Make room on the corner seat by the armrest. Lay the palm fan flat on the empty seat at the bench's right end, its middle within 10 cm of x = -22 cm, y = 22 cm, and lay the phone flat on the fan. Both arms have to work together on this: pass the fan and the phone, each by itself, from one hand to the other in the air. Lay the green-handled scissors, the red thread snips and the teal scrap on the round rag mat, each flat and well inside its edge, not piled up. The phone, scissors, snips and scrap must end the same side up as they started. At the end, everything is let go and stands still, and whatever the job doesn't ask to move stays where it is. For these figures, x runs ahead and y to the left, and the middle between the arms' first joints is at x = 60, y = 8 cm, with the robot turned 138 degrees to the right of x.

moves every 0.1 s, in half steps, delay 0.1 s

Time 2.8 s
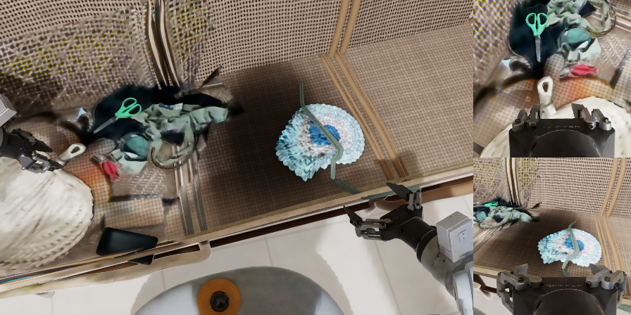C566 R563710325461559571588501548102e589667181 L398733354528594520560499420050e375645250

L492506511497504504500
L492506511
L494504511500504502500
L493504509
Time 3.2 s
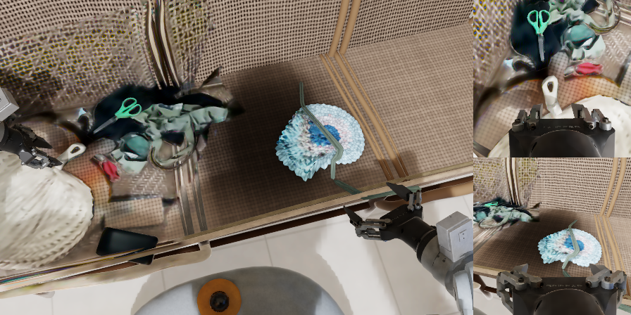C566 R563710325461559571588501548102e589667181 L397734357527595519558500418050e377644254

L495504509498504502500
L497502506
hold
hold
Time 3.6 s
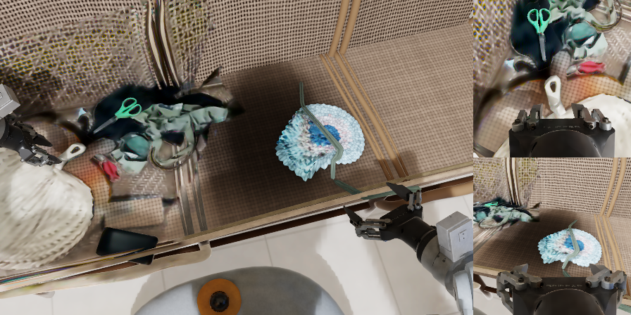C566 R563710325461559571588501548102e589667181 L396735358526595517556500417050e378644256

hold
L502520502
L503536505
L506538501
L504532501
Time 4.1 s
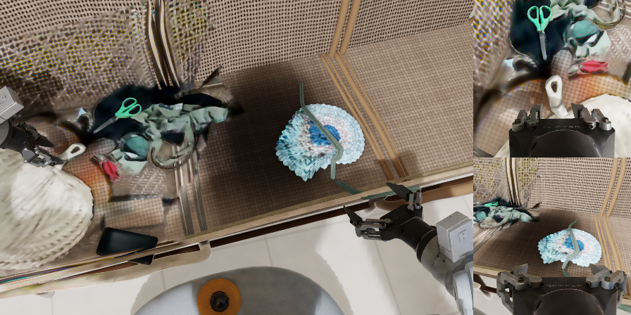C566 R563710325461559571588501548102e589667181 L397738359526595517556500417050e379646257

L502526502
L504524501
L502520500
L502516502
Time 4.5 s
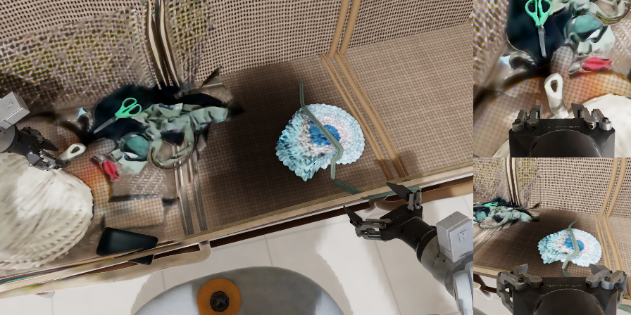C566 R563710325461559571588501548102e589667181 L397743359526595517556500417050e380648258

L502510500
L504510501
L504512501
L506514503
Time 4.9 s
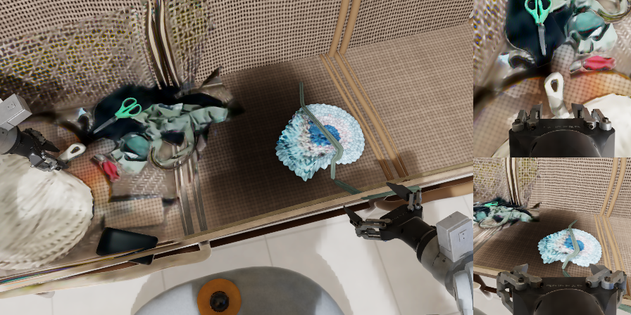C566 R563710325461559571588501548102e589667181 L397745359526595517556500417050e381649259

L504514503
L502508500500500500460
L502504498500500500460
L502502500500500500460
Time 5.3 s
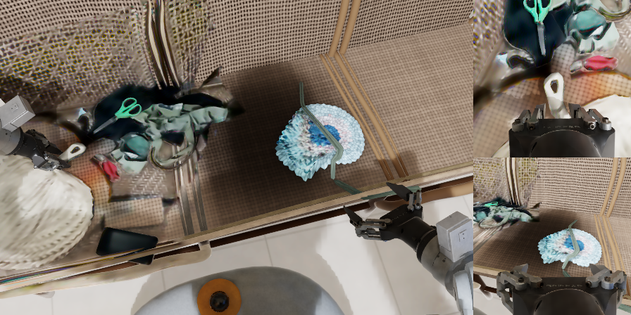C566 R563710325461559571588501548102e589667181 L398747359526595517556500417037e382649260

L502502500500500500467
L502502500500500500467
L502502500500500500467
L500502500
L500502500
L500500498
L500500498
R485502506498492500500 L512476500500502500490
R468504510496484497500 L524452499500506500490
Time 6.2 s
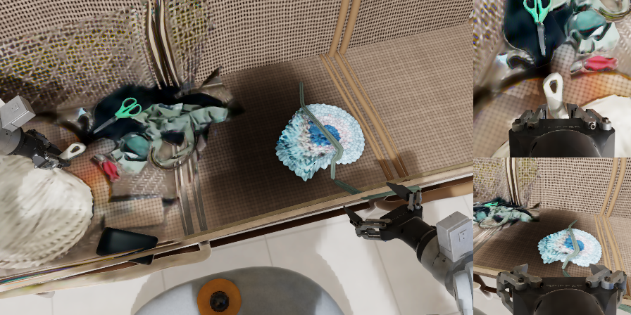C566 R563710325460559570587501549102e591667182 L398747359526595517556499417033e381649259

R460504514496480497500e568494544 L546442503502512500490
R458504514496482497500e574488549 L558450504502514500490
R460508512495482495500 L569462500500518500490
R458506512496480497500 L569464500500518500490
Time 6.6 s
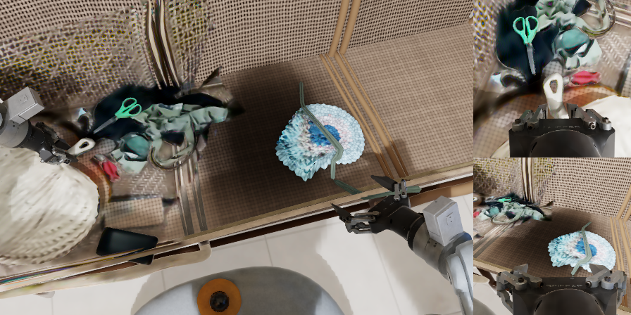C566 R556711328454562563581501559102e602666190 L407738359527595515549499413033e380646259

R460504514496480497500 L571468498502518500490
R462506513497480495500e563488566 L571474496502520500490
R458502514497480495460e567480570 L574480490500522500490
R460506512497480495460 L576484491500522500490
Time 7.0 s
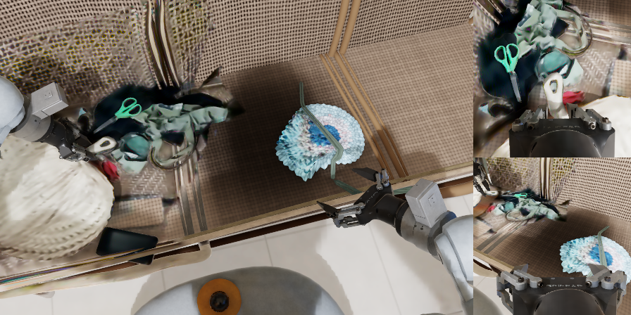C566 R548712330447565555572501569098e613666202 L421734358529595511538500407033e381645262

R460506512497480495467 L574488490500522500490
R460506512497480495486e551478578 L574490488500522500490
R460504514497480495500e555470585 L572488488500522500490
R464508513497480495500 L572488488500522498490
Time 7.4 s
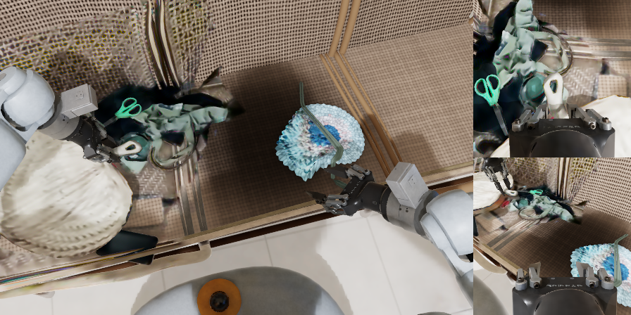C566 R539712333442567546562500578061e623663217 L435732355530595507524499403033e384645266

R462506515497482495500 L572490490502522498490
R460506514499482496500e537464592 L572492488502522500490
R460502514499480496500e540448599 L575490486500524500490
R466508511497480493500 L574488488500524500490
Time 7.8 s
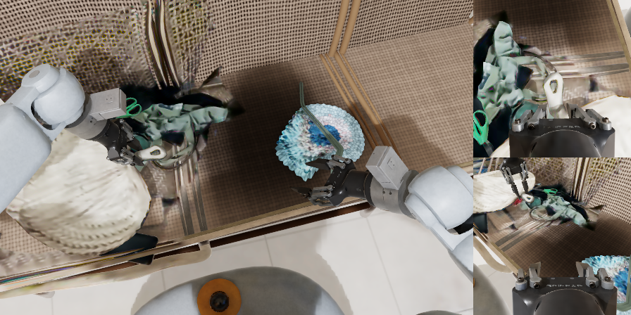C566 R531713335438570537551501586061e630657234 L450731353531595502509499400033e387645270

R464506515499482494500 L570490490500522500490
R461504517499480494500e514458597 L570490488500522500490e523482534
R459504516499480496500e510458598 L570490488502522500490e525480536
R467506519501480492500 L568490490502522502490
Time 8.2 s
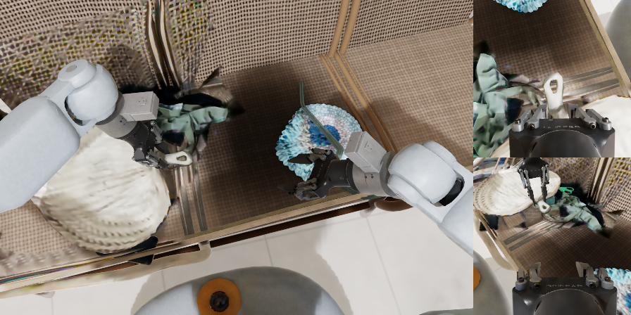C566 R524714337436572527539501592061e633651251 L464730350532595497494499400033e393644277

R462504515499482494500 L570492488500522500490
R459498518499482496500 L572490488500522500490
R473496516500490500500e489500545 L566492491502522502490
R490496513e502476527 L568490492502522500490
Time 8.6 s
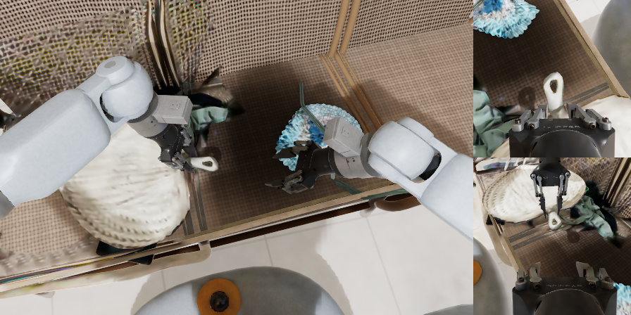C566 R517715339436575518528500596061e631653263 L479729348531595493478499402033e399643283

R504502503 L539494496500512500490e523478523
L531494496500510500490e521474523
L530494500502512502490
Re506476513 L543492494500514500490
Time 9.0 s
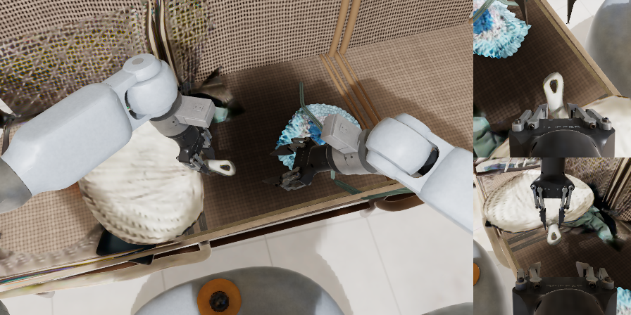C566 R516715340436575518527500596061e631650266 L488728346530595490469500405033e405640288

Re506470515 L525496497500508502490
R504502501 L514496500500504502490
L516496500502506500490
L518494499502506500490e514478514
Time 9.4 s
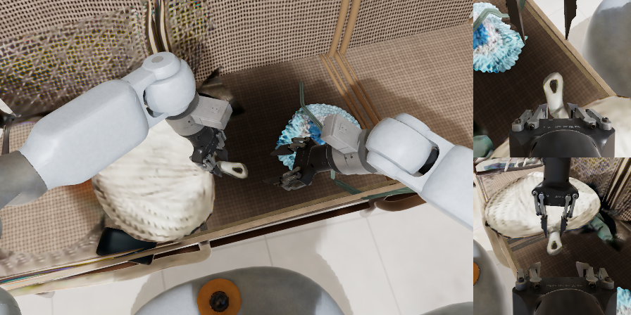C566 R516715340436575518527500596061e632647268 L495728345529595488463499407033e409639292

L516496500500506500490e514474514
Re506472513 L510494501
Re506472515 L508496503502504502490
L508496501
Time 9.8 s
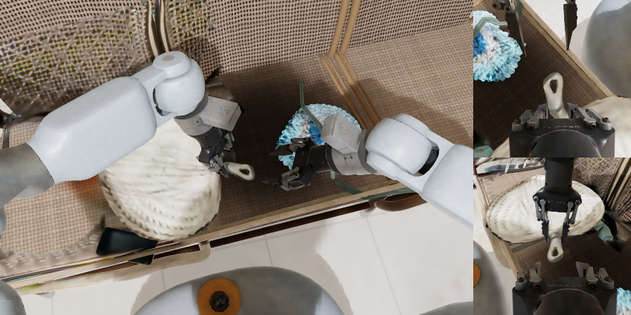C566 R516715340436575518527500596061e632645268 L498728344529595487459499409033e412637294

L510496501500504500490
L508496501
L504496501e507482507
Re503482510 L502496500e503482505
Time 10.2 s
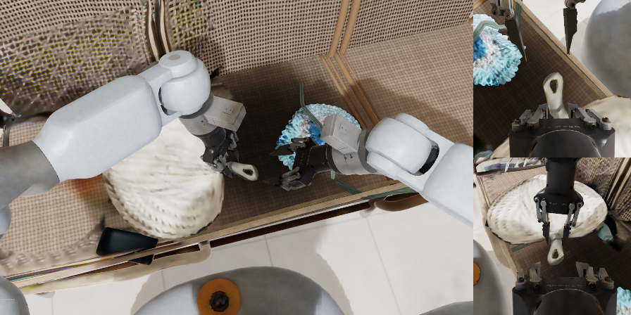C566 R516715340436575518527500596061e632644269 L500728344529595486458499409033e413636294

Re503484508 L495496505
L499496504
L499496504
L498496502
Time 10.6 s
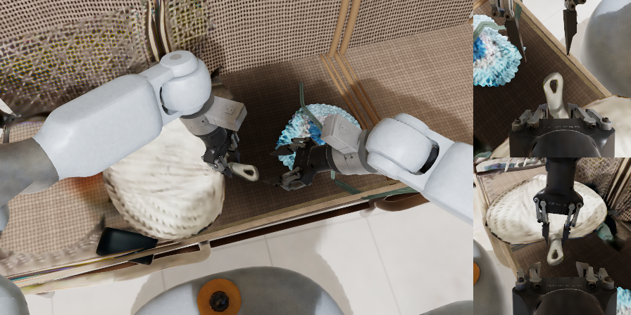C566 R516715340436575518527500596061e633642270 L500727344528595486458499409033e414635295

L498498502
hold
hold
hold
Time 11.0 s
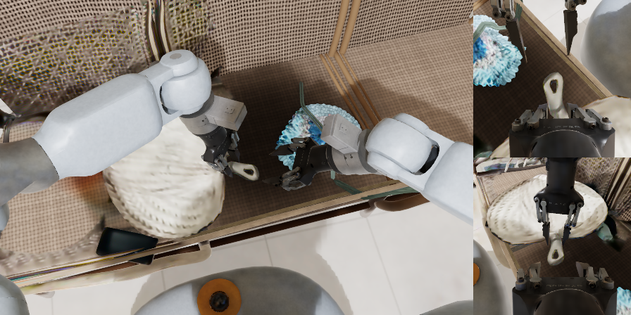C566 R516715340436575518527500596061e633642270 L500727344528595486458499409033e414634295

hold
R485520504
R473534506
R471530502
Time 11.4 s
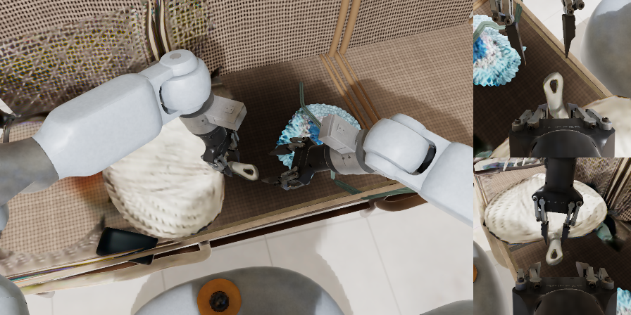C566 R515717341436575518527499596061e632644271 L500727344528595486458499409033e414634295

R477524503
R481522505e487514518
R482522501e489508519
R486516502
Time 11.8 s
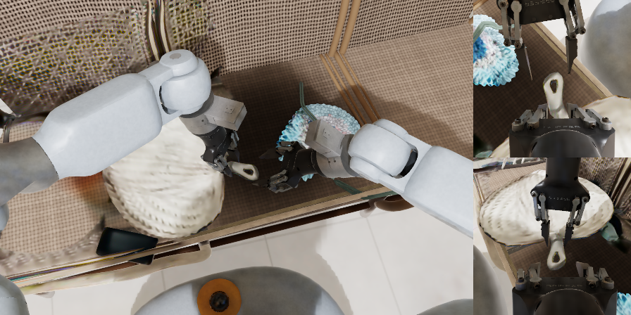C566 R511723342436575518527500596061e629650273 L500727344528595486458499409032e414634295

R488514502
R492510503
R492508501
R492508501e496494516
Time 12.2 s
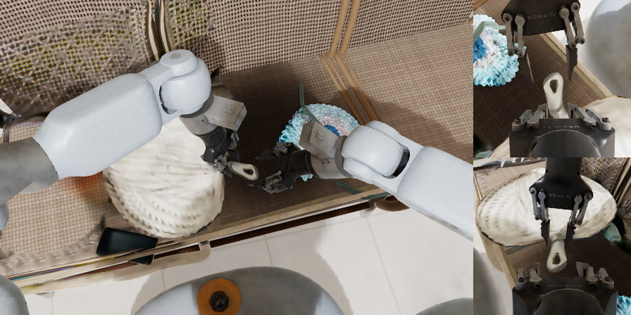C566 R509725342436575518527500596061e627651275 L500727344528595486458499409032e413634295

R490510501e495492518
R493510503
R494506501
R496502499500498500460
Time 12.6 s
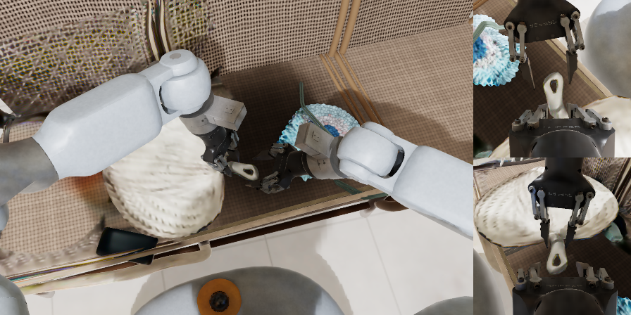C566 R507727343436575518527500596061e627651277 L500727344528595486458499409032e413634295

R498500500500498500460
R498500500500500500460
R498500502500500500465
R498500502500500500465
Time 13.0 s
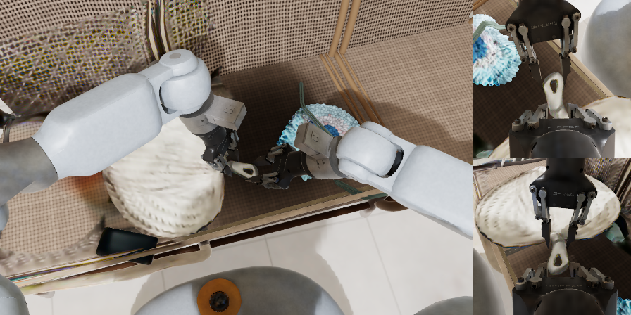C566 R507727343436575517527500596036e627651277 L500727344528595486458500409032e413634295

R500500502500500498465
hold
hold
hold
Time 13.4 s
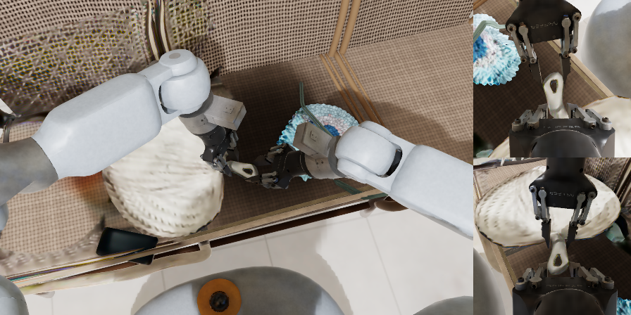C566 R507727343437575517527500596036e626651277 L500727344528595486458500409032e413634295

hold
L502500498500502500518
L502500498500502500518
L502500498500502500516
L497500504502500500505
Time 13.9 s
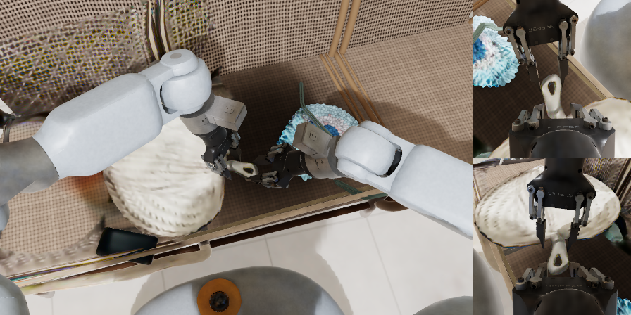C566 R507727343437576518527499596036e626651277 L500727344528595486457499410046e414634295

L497500504
L497502504
L497500504
L489474505
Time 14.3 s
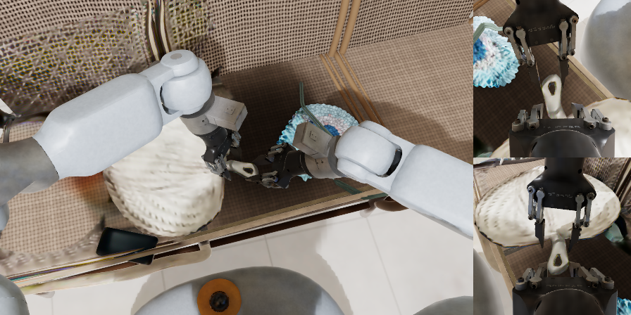C566 R507727343437576518527500596036e626651277 L500727344528595486457500410049e413634295

L483448508
R528502502500514502490 L467446503500496498500
R557504508502526502490 L459460492
R578510507500532498490e538438463 L445488476498494498500
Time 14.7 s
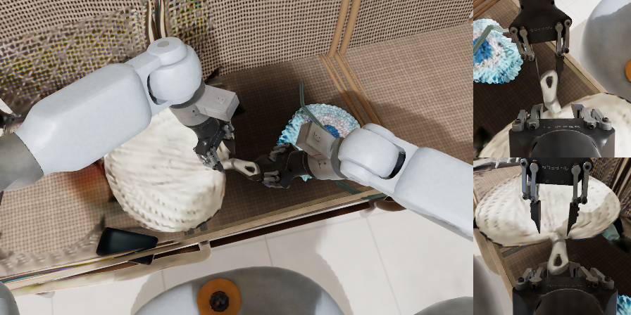C566 R510727344437575522533500594036e628649275 L495719345529595487458500409049e409630293

R574510503500532500490e531436470 L448504468498492498500
R572510502500530498490 L447516464498492498500e445492460
R573514498498530498490 L449518462497494495500e447492460
R570506504500530500490 L443516463498494498536
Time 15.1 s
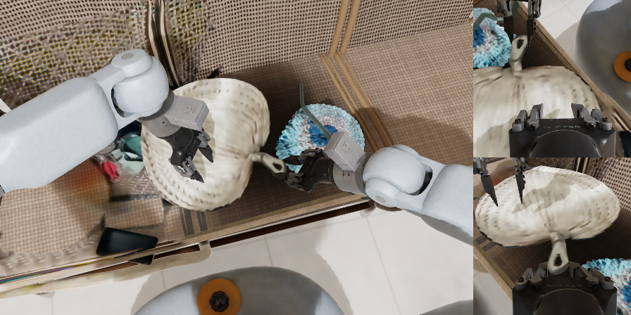C566 R525728346444574536554500584036e634637269 L484720339531594487463500407049e398629286

R574508505500530500490 L442516465498492498536
R574508505500532498490 L447518462499492496526
R574508505500532498490 L447518462499492496508
R571510500500530500490 L445518462499492496500
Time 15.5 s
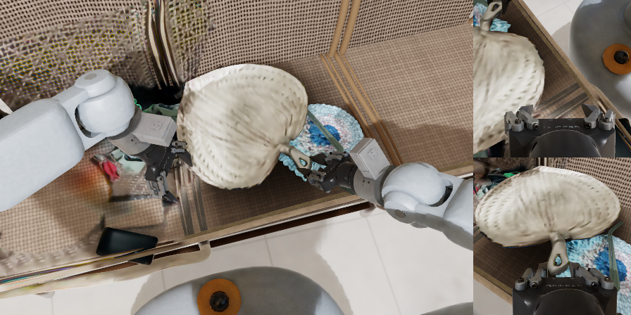C566 R539729349454574549572500569036e637627266 L472723333534593489469500405084e388629276

R573512500498530500490 L447518464499494496500
R573512500498530498490 L445518464498494498500
R572510504500530498490 L447518464498492498500
R570510502500532500490 L447518464499492496500
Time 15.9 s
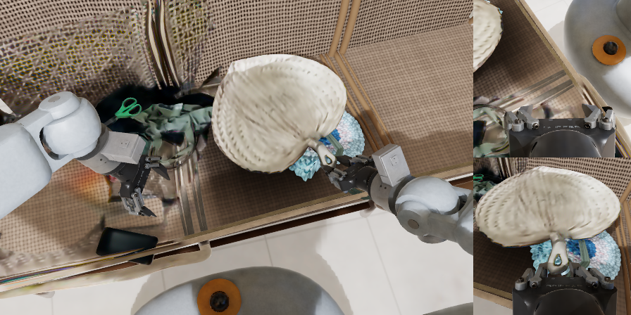C566 R554730351466573559586500551036e637619265 L461726326537593490474500404084e380630265

R572510502500532500490 L445520464499492496500
R572508502500530498490 L445518464498492498500
R574508505500530498490 L447518464498494498500e476514442
R572508504500532500490 L446518466499494496500e478516440
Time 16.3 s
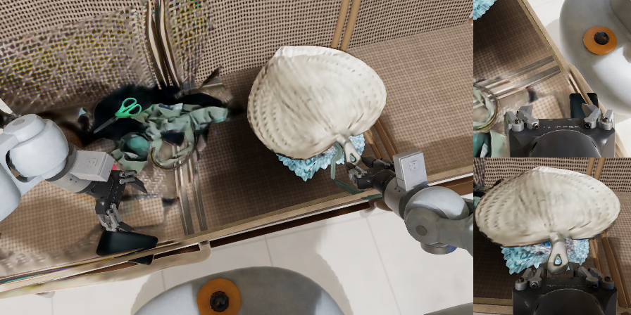C566 R568731352480573565595500530036e637615265 L449729320539592492479500402084e374630254

R574510507500532500490 L447518464499492496500
R576510507500532498490 L444516466499492496500
R578508507500532498490 L446516468499492496500
R574506507500532498490 L444518468499490496500
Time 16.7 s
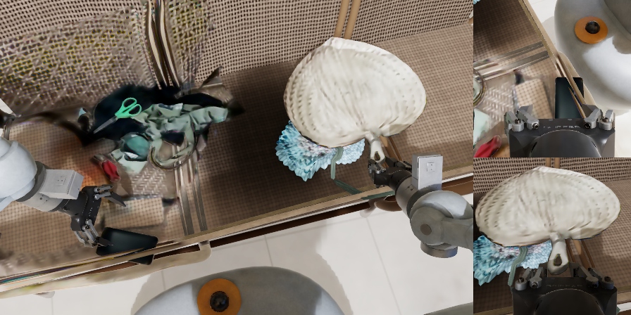C566 R582733354495573569600501507036e637614265 L438733313542591493484500401084e370631242

R576506509500532498490 L442518467498490498500
R573506511500532498490 L465512479
R573504511502532498490 L489506492
R571502512502532500490
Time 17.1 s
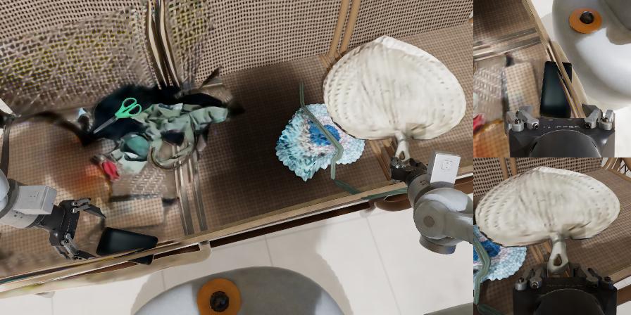C566 R597734355512573567599500483036e637615265 L429735308543590495489499401084e368630234

R573504513502532500490
R570508516502530498490
R563512513502524498490
R541508510502516498490
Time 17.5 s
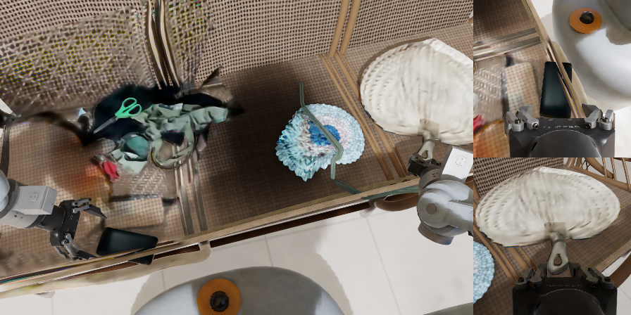C566 R611736357526573564593500462036e638618265 L429735308544590495489499401084e368631234

R525516508502508498490
R511524508
R512528504
R512526498
